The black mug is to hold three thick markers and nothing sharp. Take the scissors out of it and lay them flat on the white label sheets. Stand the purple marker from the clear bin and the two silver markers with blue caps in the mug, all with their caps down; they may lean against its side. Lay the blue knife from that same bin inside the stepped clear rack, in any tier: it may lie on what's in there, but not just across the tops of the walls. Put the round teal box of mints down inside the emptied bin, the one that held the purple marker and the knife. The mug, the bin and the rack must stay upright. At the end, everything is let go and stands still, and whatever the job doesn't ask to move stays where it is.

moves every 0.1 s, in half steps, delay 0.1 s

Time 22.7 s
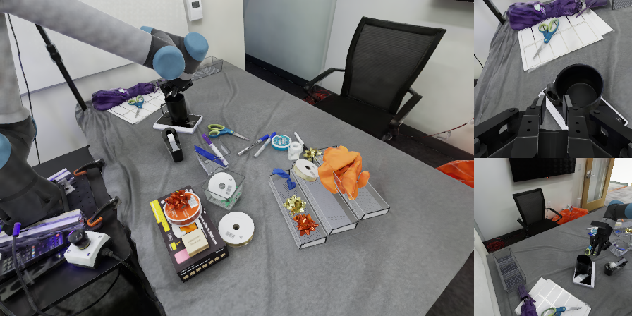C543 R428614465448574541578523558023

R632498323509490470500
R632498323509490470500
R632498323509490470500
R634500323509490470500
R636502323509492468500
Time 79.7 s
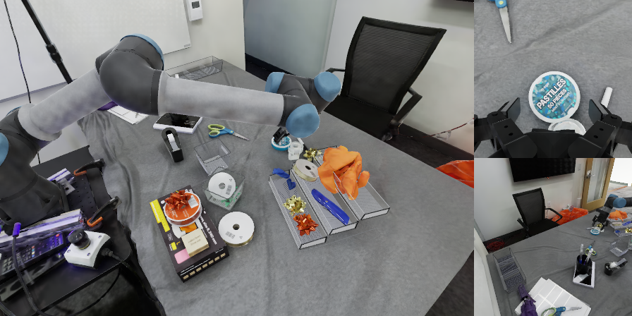C543 R534646432473588538582500558085

R486556518
R488542514
R490528508
R492518504
R494512502
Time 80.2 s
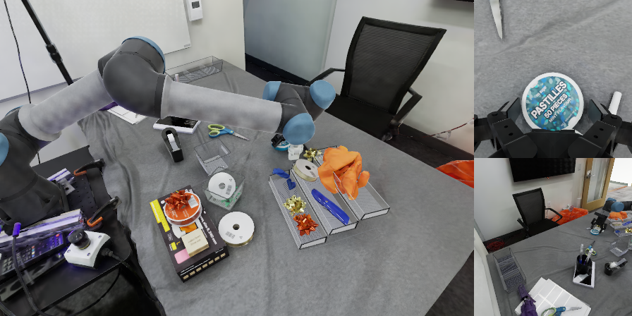C543 R533652434473588538582500558085

R494508502
R496506500
R496506500
R498504500
hold
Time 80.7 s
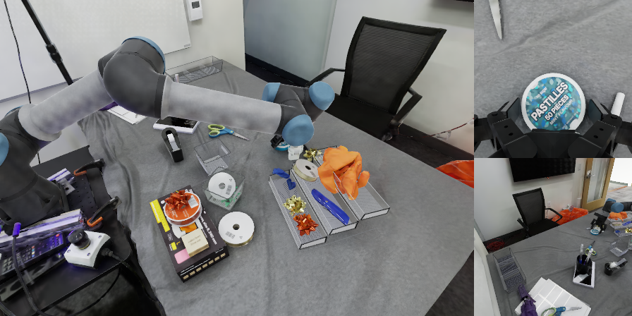C543 R532653435472588538582501558085

hold
hold
hold
R500498500500500498460
R500496500500500498460
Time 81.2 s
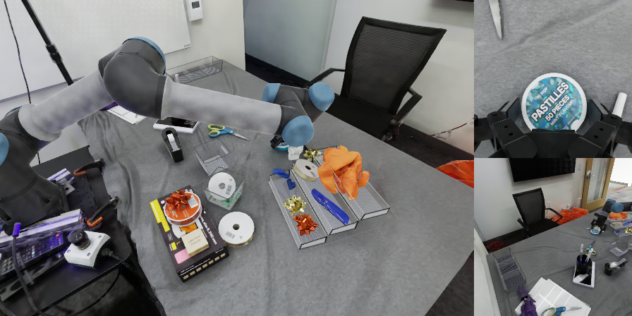C543 R532654435472588538582501558085

R500496500500500498460
R502494500
R502492500500500500460
R502488498500500500460
R502488498500500500460
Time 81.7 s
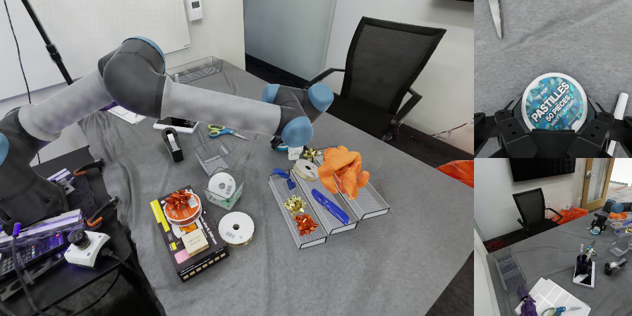C543 R532654435472588538582501558074

R502488498500500500460
R504488498
R504488498
R504490498
R504490498
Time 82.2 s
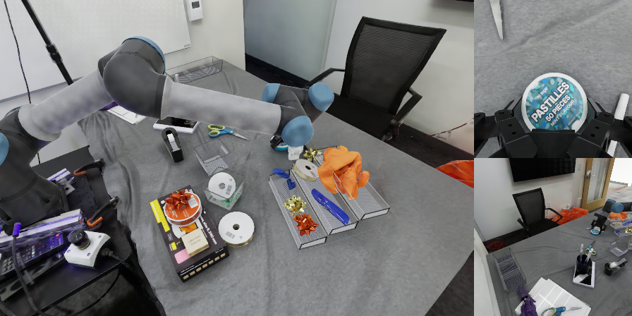C543 R531654435472588538582501558074

R504490498
R504492498
R504494498
hold
hold
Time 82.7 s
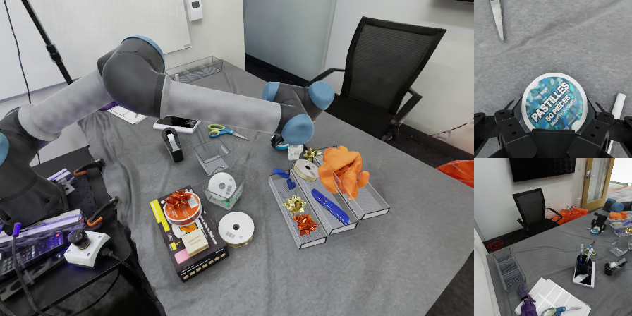C543 R532652435472588538582501558074

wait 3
R498504500
R498504500
R498504500
R498504500
hold
R498486500
R498470500
R482438494498496496490
R468410487496490494490
R427402471492478486490
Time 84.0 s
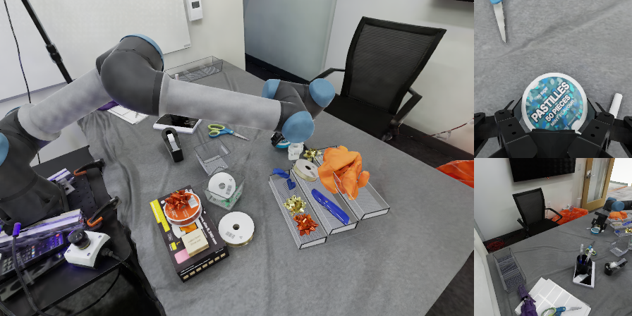C543 R531649434472588538581501558074

R391400456486466480490
R359404445483458474490
R339408439481452472490
R329410435479448470490
R323412434479446468490
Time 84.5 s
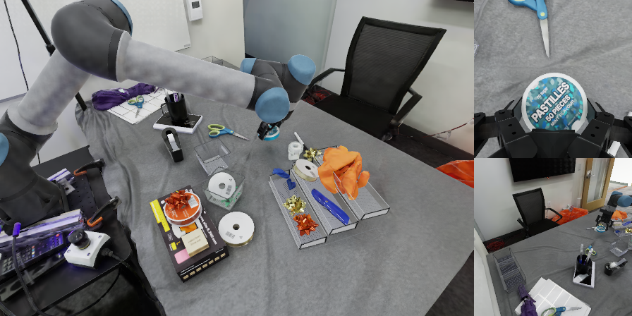C543 R516635427476593527571497571074

R319418432479446468490
R317424430479444468490
R321440432479446468490
R327454435479446468490
R347478443481452472490
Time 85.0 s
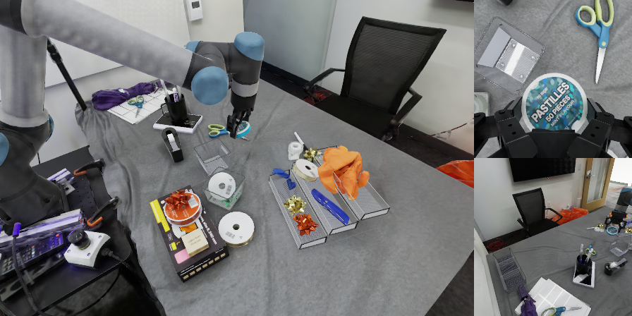C543 R490623417487598512547496588074

R365496449483456474490
R395510462486466480490
R421518472488474486490
R448516483492482490490
R470510491494490494490
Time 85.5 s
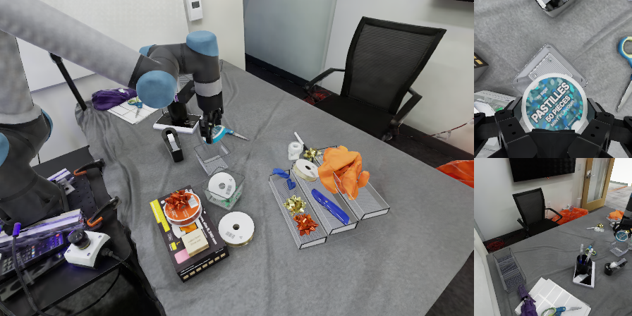C543 R471623409498600502528499596074

R484506496498494496490
R492502500
R496500502
hold
hold
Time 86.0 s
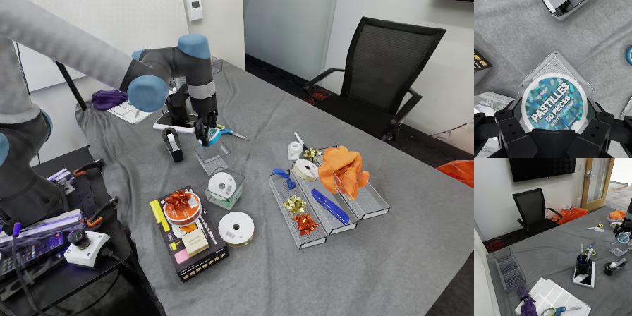C543 R468624408500600500525500597074

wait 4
R500516500500502502490
R500530500
R500554500500504502490
R500574500
R500584500
R500588500
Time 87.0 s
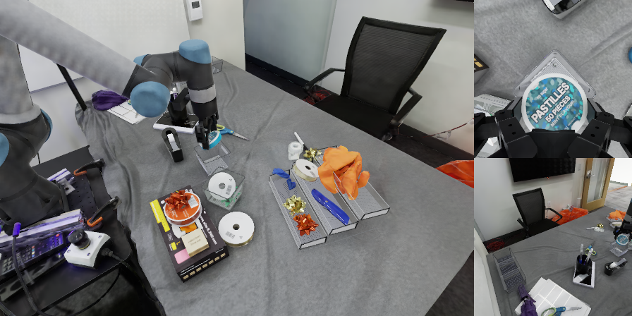C543 R468628409500600500525500597074

R500580500
R498570500
R498558500
R498550500
R498536500
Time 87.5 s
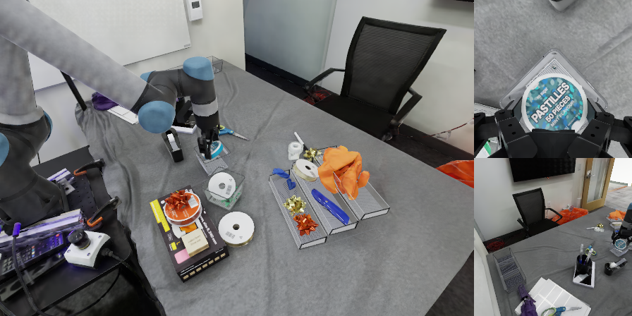C543 R468639409500600500526500597074

R498526500
R498518500
R498512500
R498508500
R498504500
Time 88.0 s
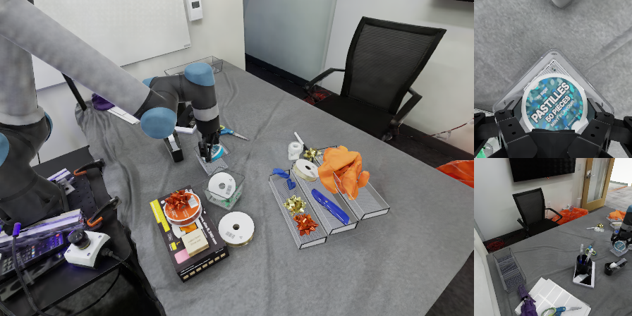C543 R468642409500600500526500597074

hold
hold
R500498500500502500514
R500498500500502500508
R500498500500502500508
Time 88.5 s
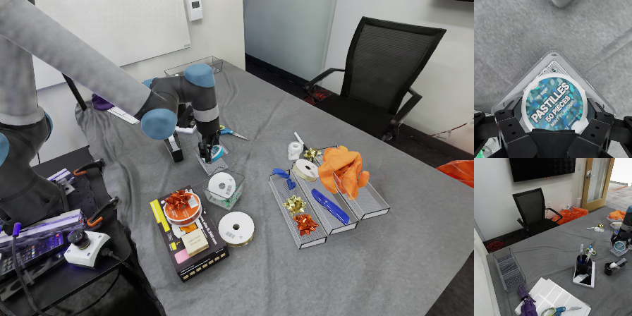C543 R468643409500600500526500596074

R500498500500500500508
R500498500500500500508
hold
hold
hold
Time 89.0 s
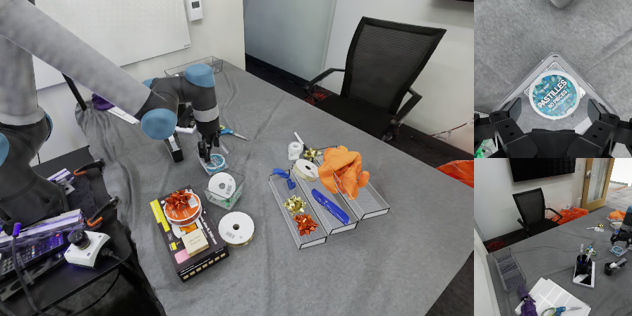C543 R468643409499600500527500596082

R502482500
R502468500
R502448500
R502432500
R502402500
R502376500
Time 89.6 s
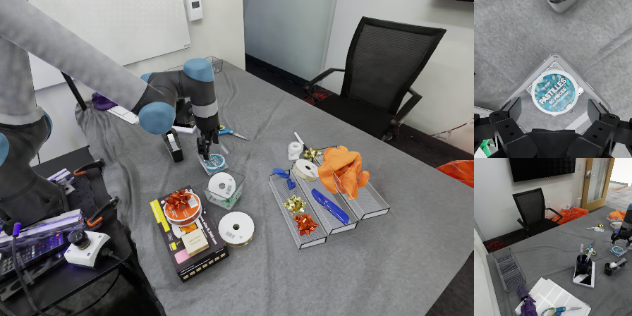C543 R468638409499600500527500596082

R504350500
R504334500
R502338500
R502348500
R502378500
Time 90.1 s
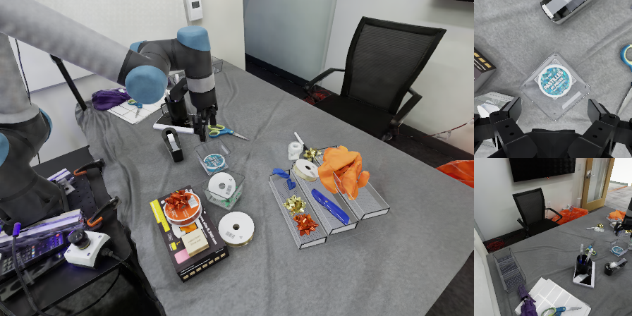C543 R468615409499600500527500596082

R502404500
R502436500
R502460500
R504476500
R504486500
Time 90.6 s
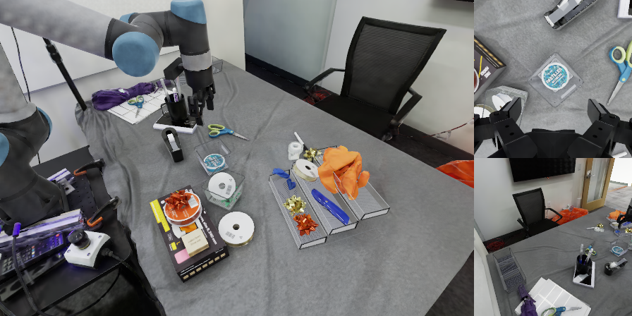C543 R468604409499600500527500596082

R504494500
hold
hold
hold
hold
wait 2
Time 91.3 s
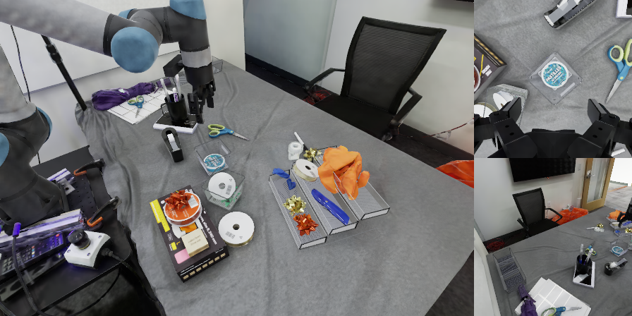C543 R468602409500600500527500596082

R498504500
R498504500
R498504500
R498504500
hold
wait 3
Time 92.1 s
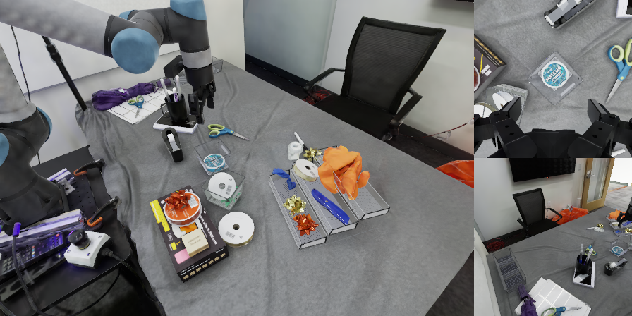C543 R468603409500600500527500596082

hold
hold
hold
hold
hold
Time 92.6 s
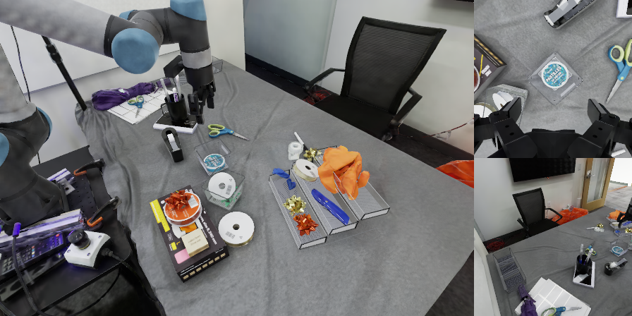C543 R468603409500600500527500596082

hold
hold
hold
hold
hold
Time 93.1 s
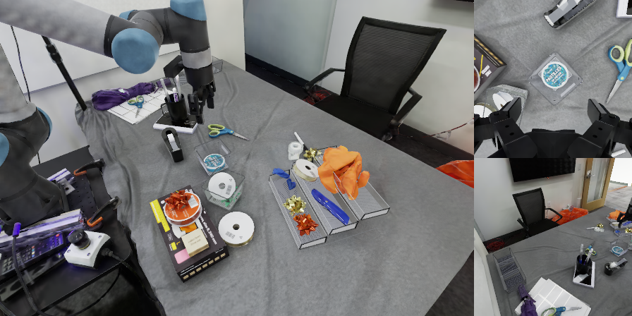C543 R468603409499600500527500596082

done
